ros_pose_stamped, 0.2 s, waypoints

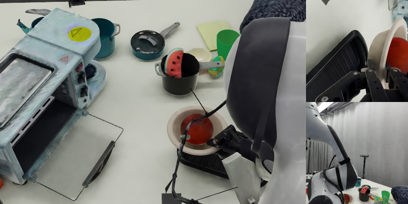R 445 -11 116, 59 55 -59, 44 39 81, 19. Camera -122 144 955, 65 -1 -76, -2 -100 0
pose: {position: {x: 0.4451, y: -0.0114, z: 0.1162}, orientation: {x: 0.364, y: 0.813, z: 0.418, w: 0.178}}
gripper: {position: 0.0188}

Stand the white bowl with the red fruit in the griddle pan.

pose: {position: {x: 0.4445, y: -0.0514, z: 0.1162}, orientation: {x: 0.381, y: 0.814, z: 0.397, w: 0.185}}
gripper: {position: 0.0182}
